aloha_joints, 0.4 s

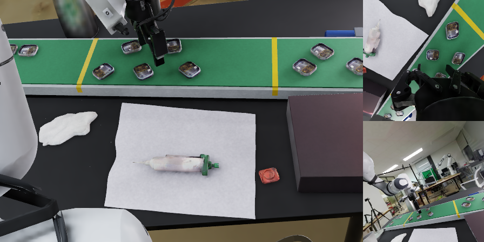R joints 13 29 -13 -112 10 139 50, 616 5 97, -1 -1 -100, 84 55 -2, 82. Camera -123 -204 748, 63 14 -76, 9 -99 -11
[0.222, 0.514, -0.222, -1.949, 0.180, 2.433, 0.873, 0.93]

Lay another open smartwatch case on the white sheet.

[0.107, 0.494, -0.205, -1.978, 0.176, 2.453, 0.618, 0.99]
